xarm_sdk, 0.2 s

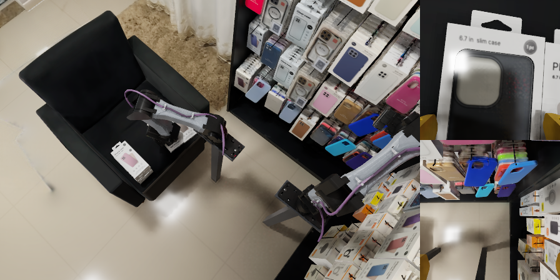R 279 -258 612, 47 -1 -88, 1 -100 2, 93. L -76 496 35, 19 49 -85, 98 -7 18, 74. Camera -346 -40 1473, 26 22 -94, 65 -76 0
right.set_servo_cartesian([278.8, -257.6, 612.4, 178.9, -27.9, 1.1])
right.set_gripper_position(850)
left.set_servo_cartesian([-75.6, 496.1, 35.1, 168.2, -29.3, 92.0])
left.set_gripper_position(675)

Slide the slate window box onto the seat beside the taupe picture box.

right.set_servo_cartesian([278.8, -257.5, 612.5, 178.9, -27.9, 1.1])
left.set_servo_cartesian([-88.4, 488.7, 45.9, 167.5, -27.4, 91.6])
left.set_gripper_position(672)
